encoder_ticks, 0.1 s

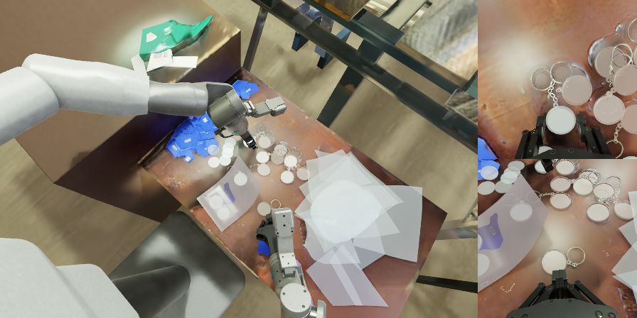R joints -4 39 -28 -96 17 22 24, 394 -121 42, 50 58 -64, 76 -65 0, 0. L joints -64 16 92 -53 -104 46 28, 541 80 22, 28 -10 -96, -35 -94 0, 43. Camera 272 -121 773, 24 23 -94, 68 -73 0
2001,2492,1731,955,2241,2293,2319,0,1323,2229,3095,1441,861,2566,2369,43

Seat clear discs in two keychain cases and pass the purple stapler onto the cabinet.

1997,2495,1734,952,2242,2293,2319,0,1323,2229,3095,1441,861,2566,2369,44
